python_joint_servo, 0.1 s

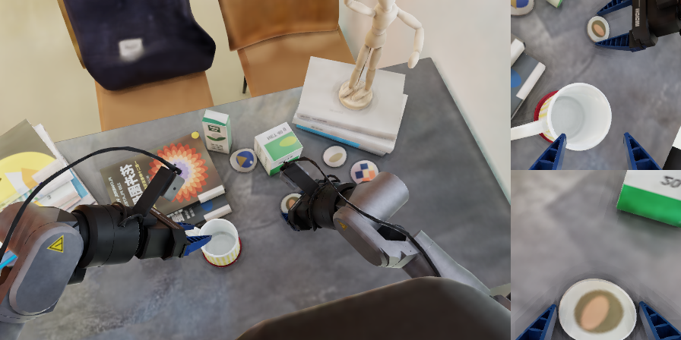R joints -13 -28 21 -96 151 -60 81, 396 -148 12, 40 27 -87, 56 -83 0, 64. L joints -28 45 -24 -108 -99 -72 -83, 343 70 176, 7 -66 -75, -70 -56 43, 44. Camera 141 15 902, 37 -10 -92, -26 -97 0
right.servo_j([-0.235, -0.481, 0.373, -1.679, 2.636, -1.055, 1.420])
right.gripper.move(0.064)
left.servo_j([-0.490, 0.789, -0.420, -1.879, -1.735, -1.258, -1.451])
left.gripper.move(0.044)

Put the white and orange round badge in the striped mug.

right.servo_j([-0.236, -0.481, 0.373, -1.678, 2.635, -1.056, 1.420])
right.gripper.move(0.045)
left.servo_j([-0.484, 0.797, -0.352, -1.837, -1.638, -1.277, -1.541])
left.gripper.move(0.016)
